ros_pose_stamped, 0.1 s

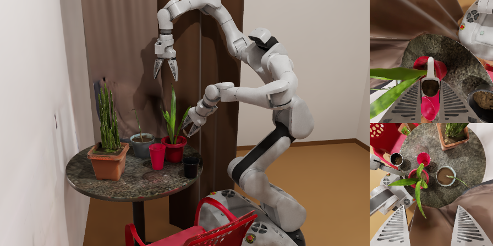R 457 -232 454, 1 -2 -100, 72 -69 2, 119. L 406 -37 202, 23 -57 -79, -31 72 -62, 44. Camera 1030 1619 895, -33 -88 -34, -94 35 0
right_pose: {position: {x: 0.4571, y: -0.2324, z: 0.4543}, orientation: {x: 0.920, y: 0.391, z: 0.002, w: 0.012}}
right_gripper: {position: 0.1191}
left_pose: {position: {x: 0.4060, y: -0.0371, z: 0.2023}, orientation: {x: -0.189, y: 0.926, z: -0.321, w: 0.060}}
left_gripper: {position: 0.0436}

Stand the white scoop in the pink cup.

left_pose: {position: {x: 0.4376, y: -0.0308, z: 0.2209}, orientation: {x: -0.113, y: 0.941, z: -0.299, w: 0.107}}
left_gripper: {position: 0.0363}
